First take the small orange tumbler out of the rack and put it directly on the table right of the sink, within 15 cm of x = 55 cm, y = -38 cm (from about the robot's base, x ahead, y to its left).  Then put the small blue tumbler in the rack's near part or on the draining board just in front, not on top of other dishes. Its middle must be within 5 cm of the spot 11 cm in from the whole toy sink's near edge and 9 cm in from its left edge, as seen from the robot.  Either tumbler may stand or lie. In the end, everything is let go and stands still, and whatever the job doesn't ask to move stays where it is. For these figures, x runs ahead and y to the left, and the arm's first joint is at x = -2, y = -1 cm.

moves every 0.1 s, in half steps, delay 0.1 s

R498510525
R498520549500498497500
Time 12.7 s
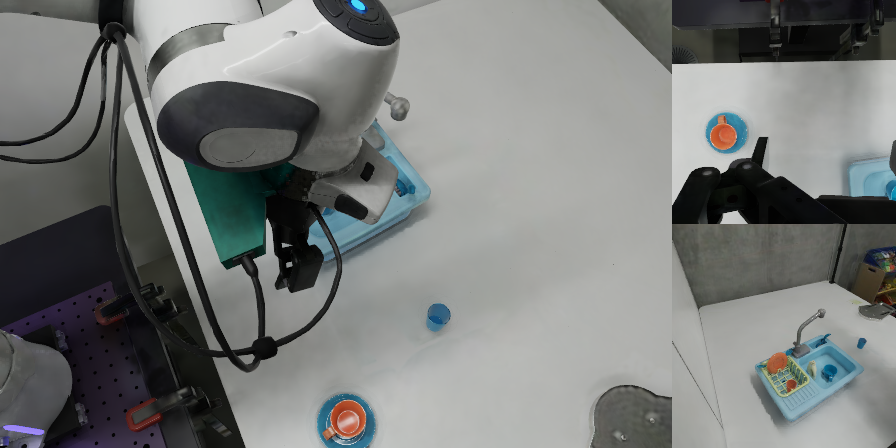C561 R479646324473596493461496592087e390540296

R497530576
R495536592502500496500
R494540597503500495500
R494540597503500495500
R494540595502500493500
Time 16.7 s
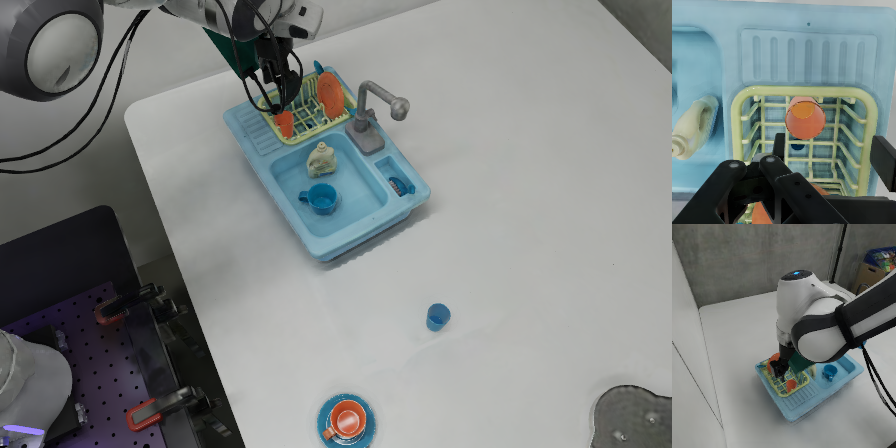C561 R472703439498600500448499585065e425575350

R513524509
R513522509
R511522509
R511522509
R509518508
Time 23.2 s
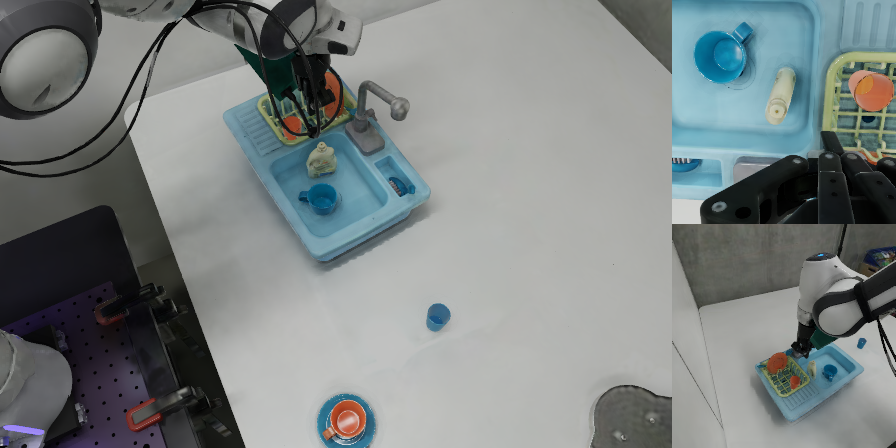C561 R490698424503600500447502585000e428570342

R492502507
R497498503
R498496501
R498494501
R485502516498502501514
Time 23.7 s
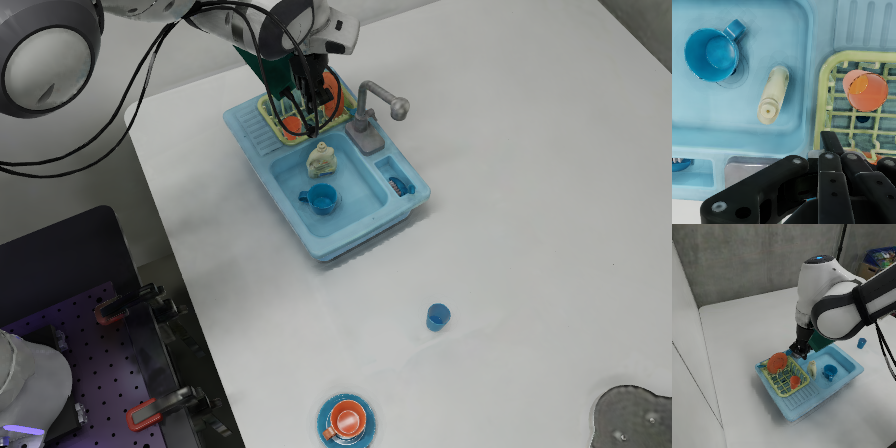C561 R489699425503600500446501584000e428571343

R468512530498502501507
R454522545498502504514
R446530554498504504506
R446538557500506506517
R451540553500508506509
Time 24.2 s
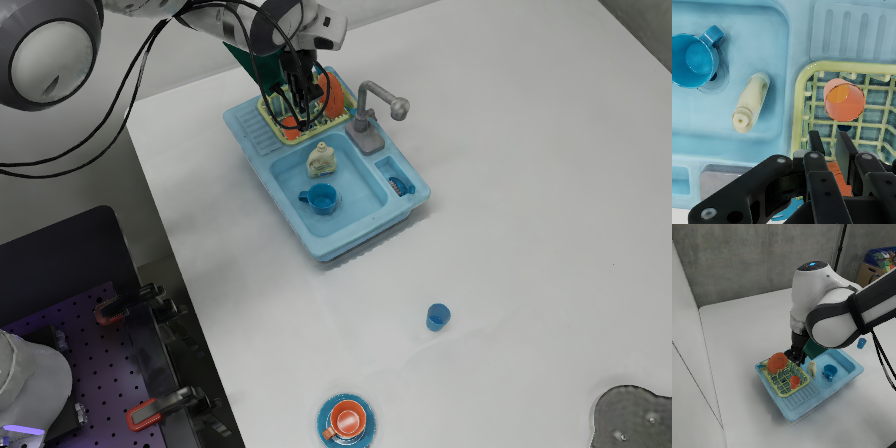C561 R482702431502600499444501583018e427573346

R463532543500510506507
R473530536501510504500
R479526531501508504500
R482526528503508503500
R483524526503508503500
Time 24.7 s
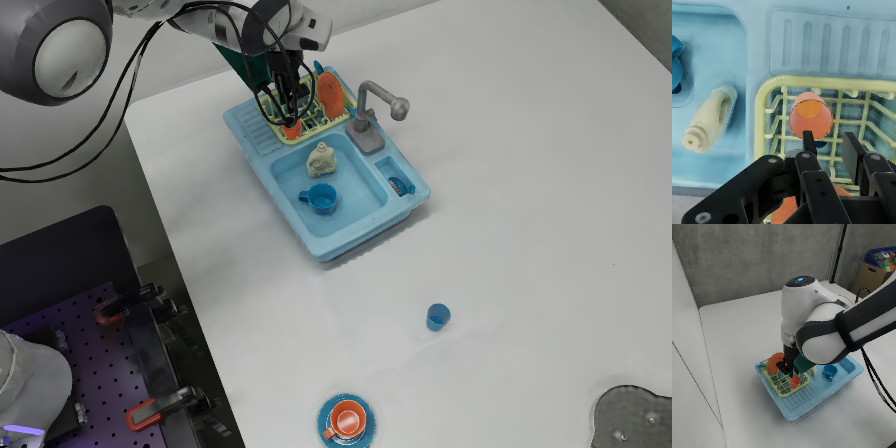C561 R477708436501600499445501583026e426577351

R486518523501508502500
R487516519500508503500
R490514516501508502500
R493516514501508502500
R495518512501508502500
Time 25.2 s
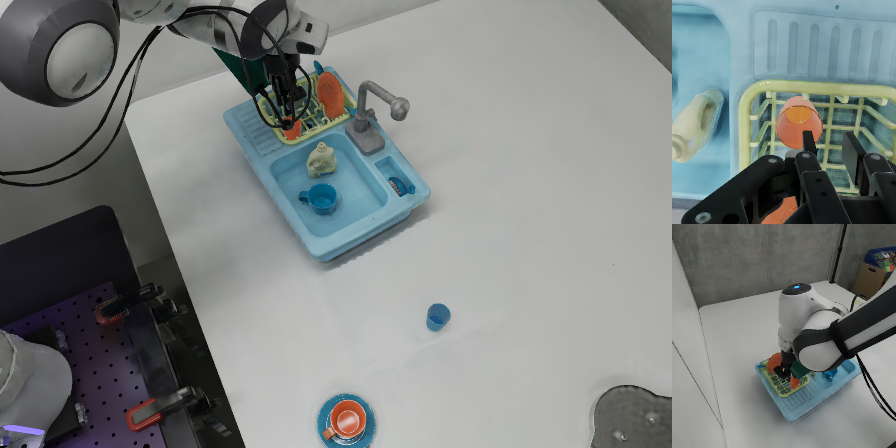C561 R475711438500600499445501583026e426579352

R495518512501508502500
R495512512501508502500
R495506512501508502500
R496502511501508502500
R496500511501508502500
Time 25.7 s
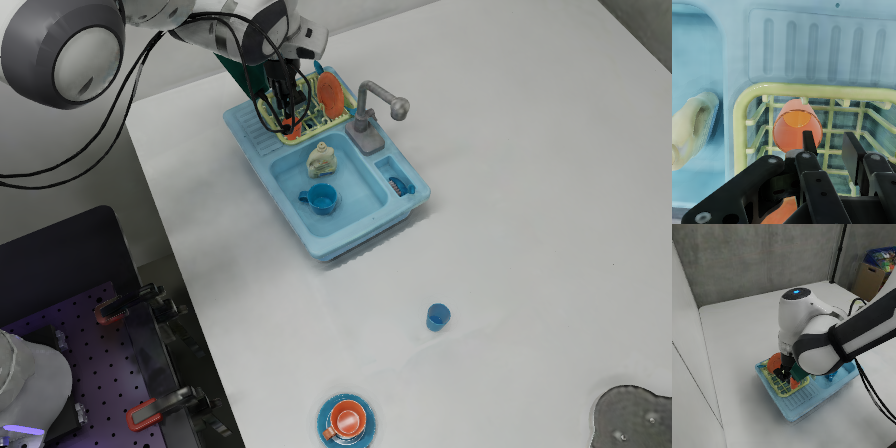C561 R475714438500600499445501584026e427581353

R495500510
R494500505
R496502501
hold
hold
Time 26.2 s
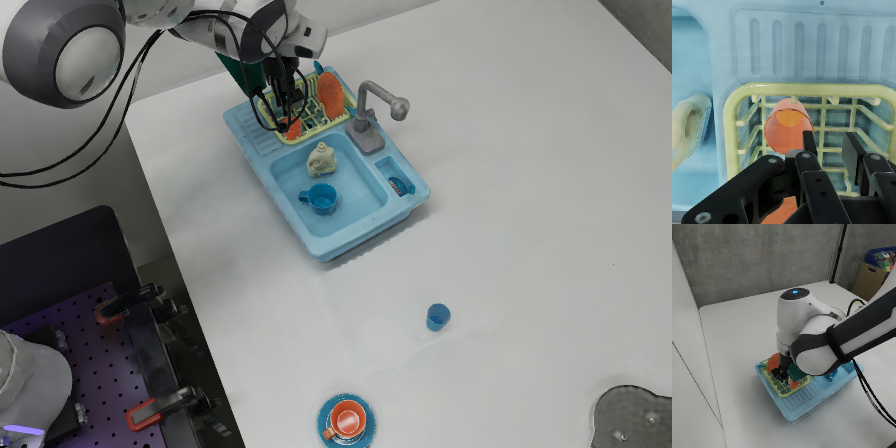C561 R474714439500600500448500585026e427581354

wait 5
R506506495
R511512491
R511522491
R508528493
R504524499
R503524503
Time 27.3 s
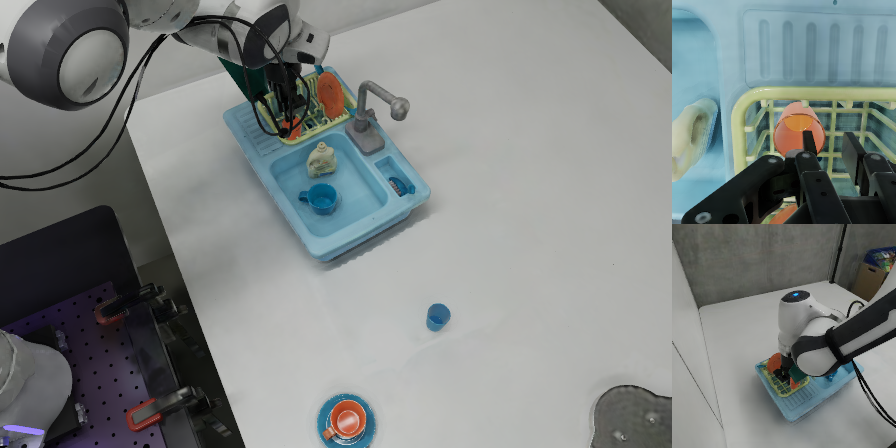C561 R475717437499600499449501586026e427583354

R504522505
R504520505
R504522505
R504522505
R504522505
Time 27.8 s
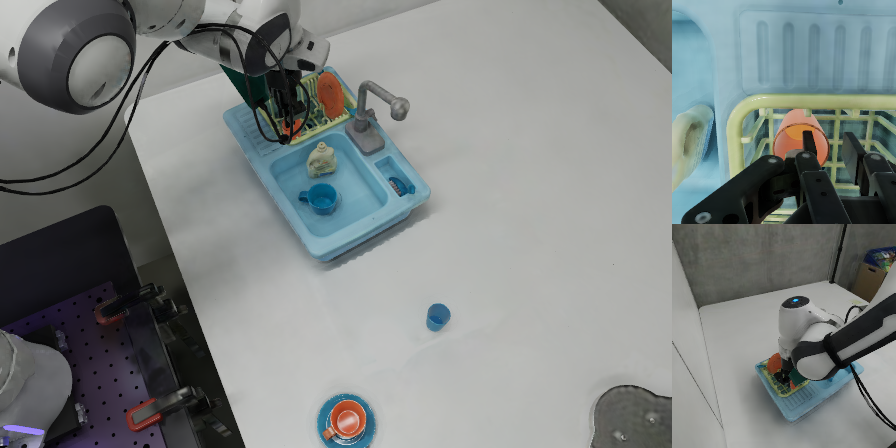C561 R475720437499600499449501586026e428585355

R504518505
R505512506
R505506506
R505502506
R504500505
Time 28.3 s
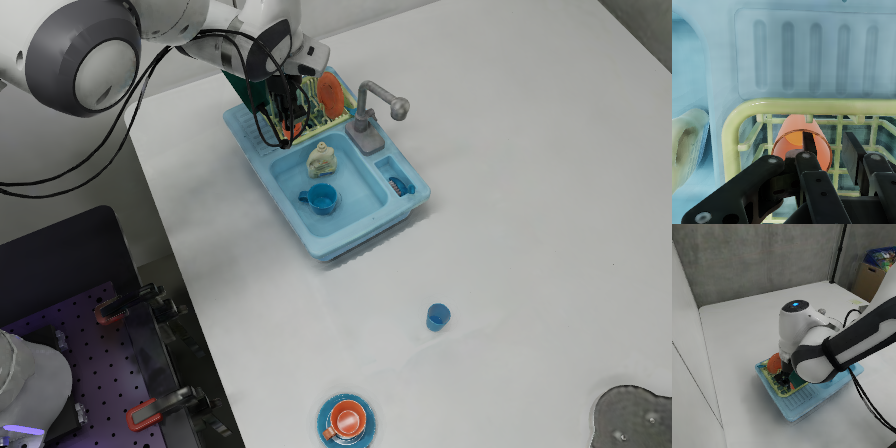C561 R475722437499600499449500586026e428586355

R504502505
R503502503
hold
hold
hold
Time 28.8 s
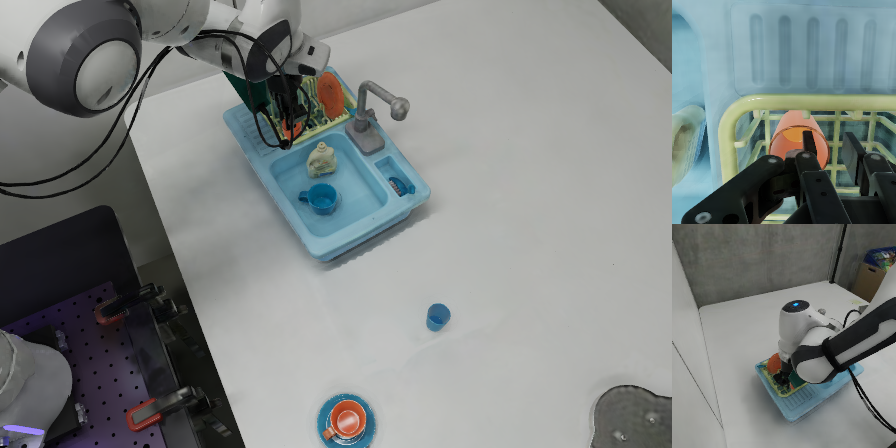C561 R475723438499600500449500586026e429587356

hold
hold
R502500499499498498474
R502500499499498498474
R502500499499498498477
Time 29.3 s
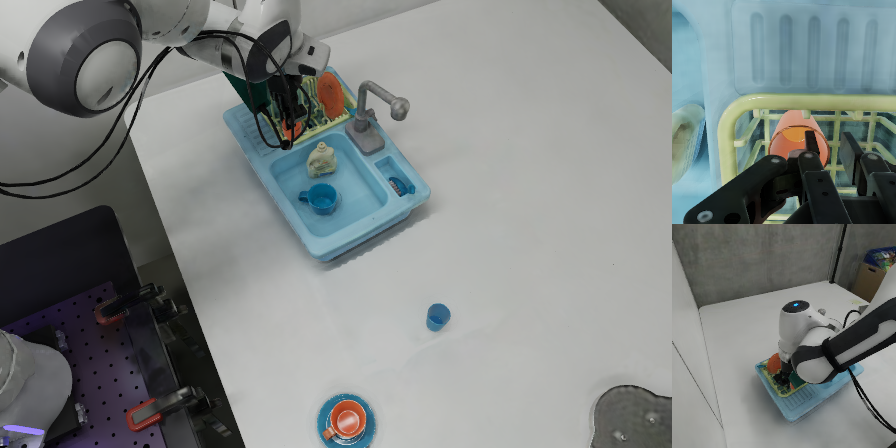C561 R475723438500600500448500585018e429587356

R502500499498500501487
R497502497498500501493
R497502497498500501494
R497502497498500501494
R497502497
R497502497
R497502497
R497502497
R500492503
R501482510
R503462516
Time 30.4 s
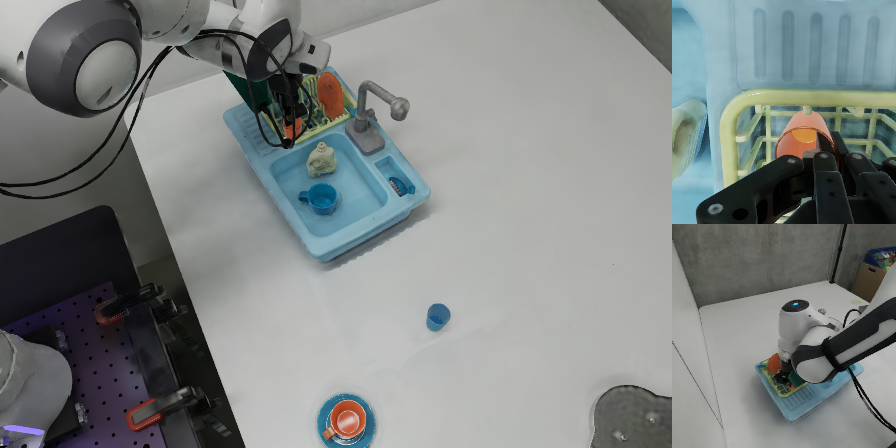C561 R476722438500600500448500585006e428586355

R508444525
R504418523
R502400517
R501386502
R501378489
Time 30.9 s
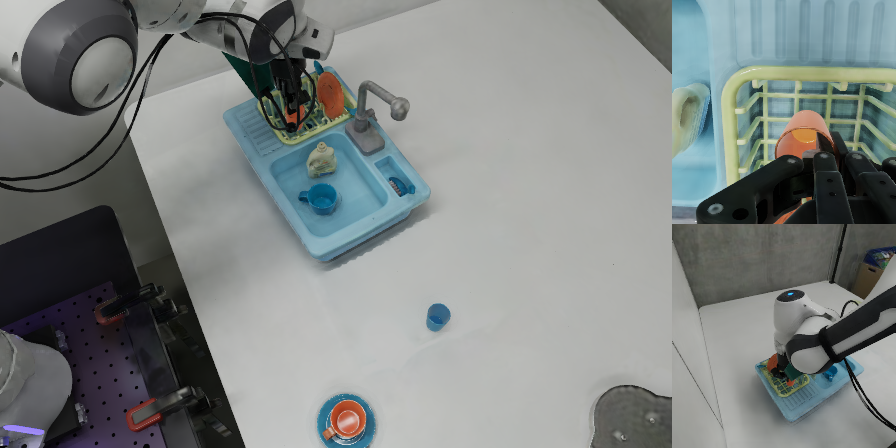C561 R478715441500600499447501585006e428584355

R507388462
R512402440
R516426418
R520440404
R517454398
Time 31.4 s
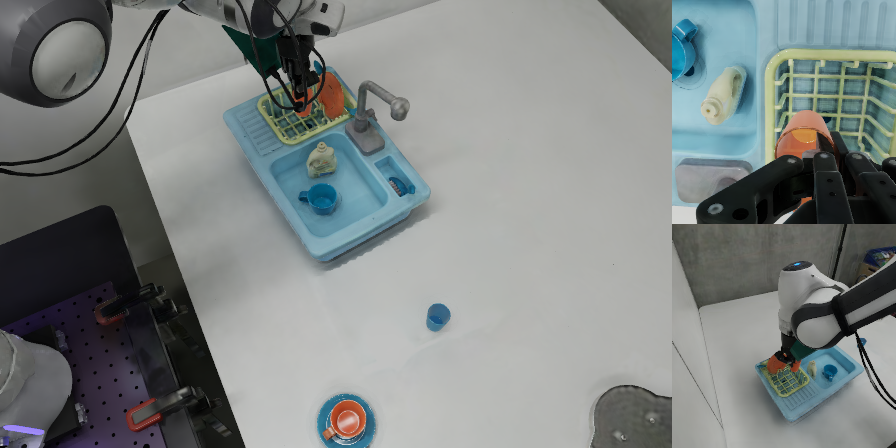C561 R484699434501600498447502585006e427575348

R517460398
R517466401
R521470405506502500494
R522472407507502499494
R524474408507502499494
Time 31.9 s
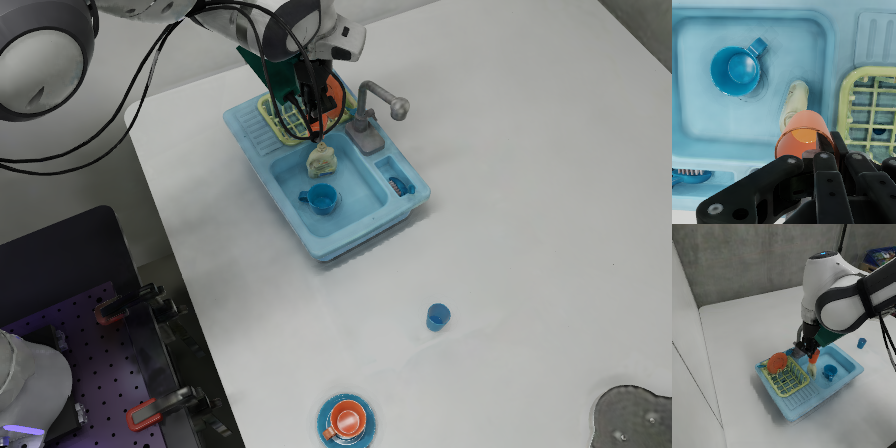C561 R491697416499600496447503585006e428568340

R525476410507502499494
R525476410507500499494
R526476411509500498494
R528474410509502498494
R528476410507502496494
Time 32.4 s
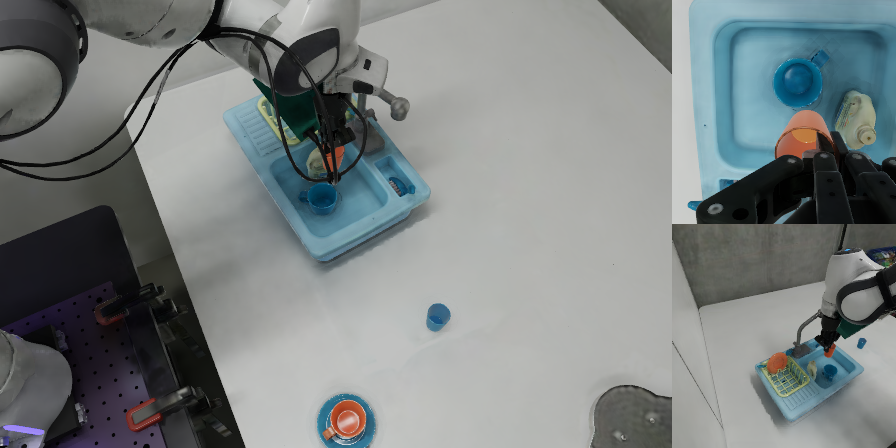C561 R498697399498600496447502585006e430564333

R528476410507502496494
R528478413507502496494
R527480416507502496494
R529482414507502496494
R529482414507502496494
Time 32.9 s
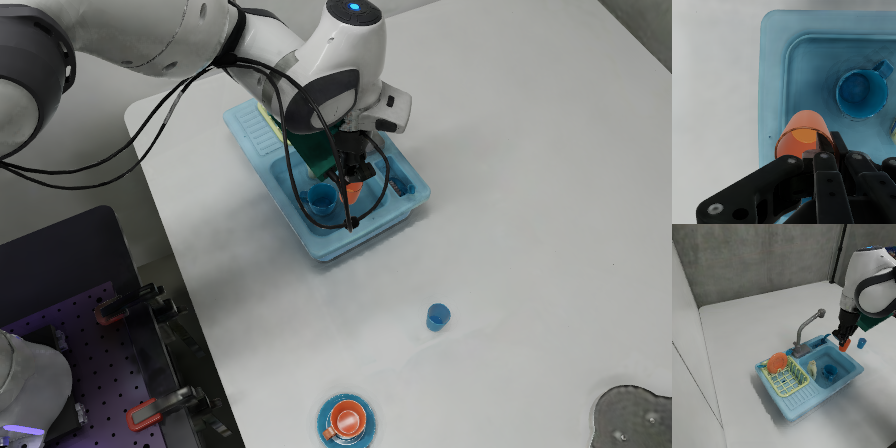C561 R505698383498600496447502585006e431562327

R530484416507502496494
R530486416507502496494
R532488417507502496494
R532490417507500496494
R533492419507500496494
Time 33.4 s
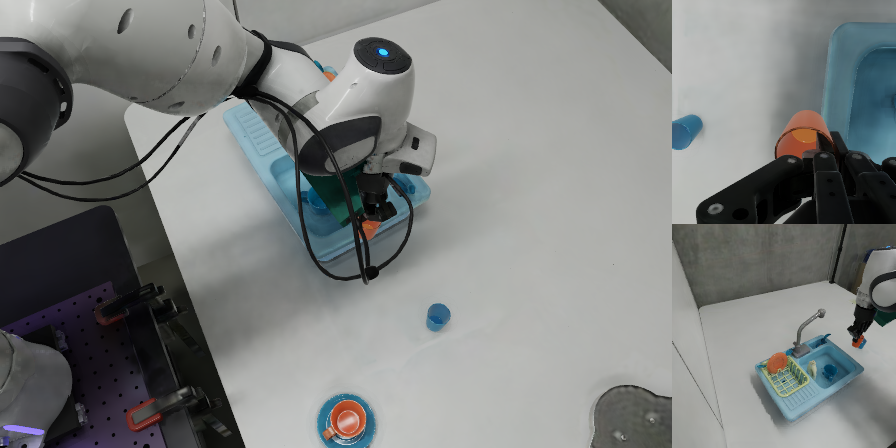C561 R512699366497600497447502585006e433561321

R533494419506502495494
R534498420506502495494
R534502423506502495494
R537506423506502495494
R540510424506502495494
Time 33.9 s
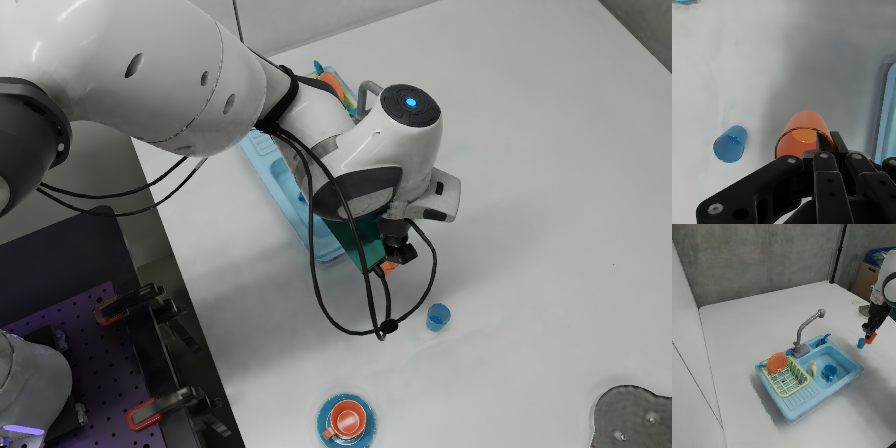C561 R519701349497600497447501585006e436561316

R541514425506502495494
R544516425506502495494
R548516427506502495494
R552516429506502495494
R555516429506502495494
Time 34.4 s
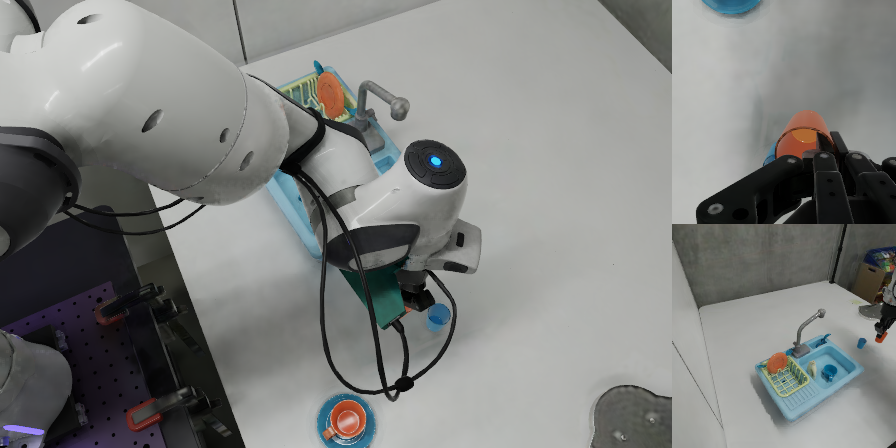C561 R524705333497600497447501585006e440563310

R556516428506502495494
R559518428505502493494
R561518426505502493494
R561518426505502493494
R561518426505502493494
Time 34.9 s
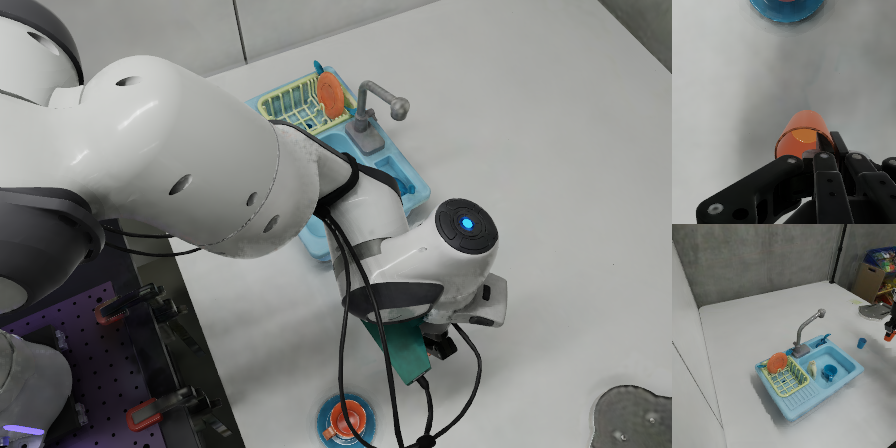C561 R532710315497600497447500585006e445568304

R561520426505502493494
R561522426505502493494
R559526428505502493494
R558530429505502493494
R557540432505502493494
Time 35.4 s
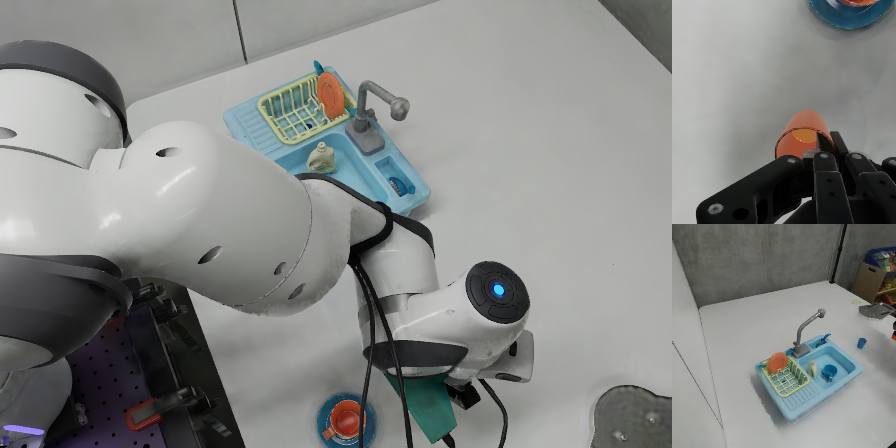C561 R539715301497600498447500585006e450573299

R554546437503502495494
R547534459503502495494
R540540476503502495494
R535540491505500493494
R530540498505500493494
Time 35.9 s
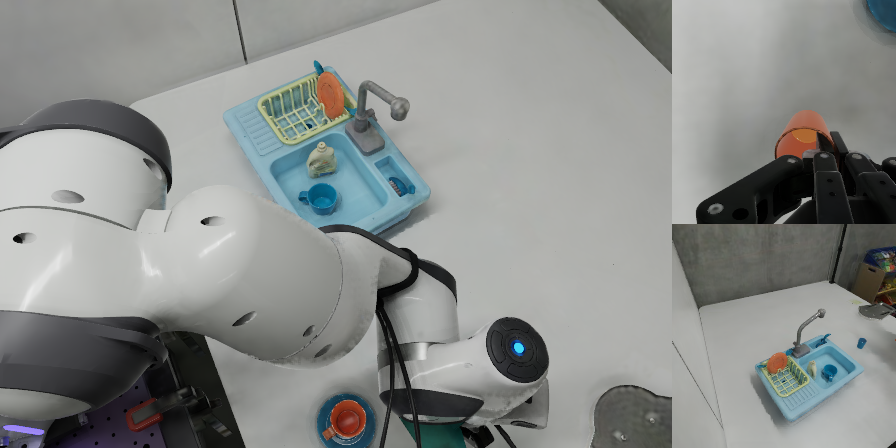C561 R543723291496600498447500585006e456582295

R528532499503502492494
R526526499503502492494
R525520502503502492494
R524514500503502492494
R523512502503502492494
